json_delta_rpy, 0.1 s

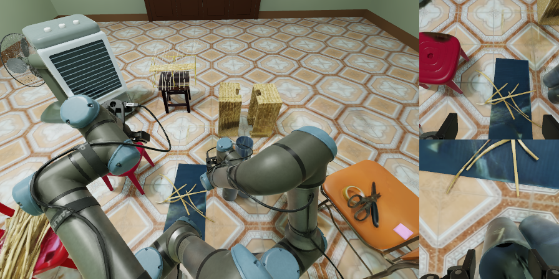R 476 -57 317, 0 3 -100, 99 13 0, 59. L 377 291 772, 47 0 -88, 1 -100 0, 88. Camera -79 -6 1315, 65 2 -76, 1 -100 -2

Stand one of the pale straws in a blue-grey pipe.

{"right": {"position": {"x": 7.2, "y": 12.4, "z": -26.1}, "rotation": {"roll": -0.3, "pitch": 0.0, "yaw": 1.7}, "grip": 0.62}}
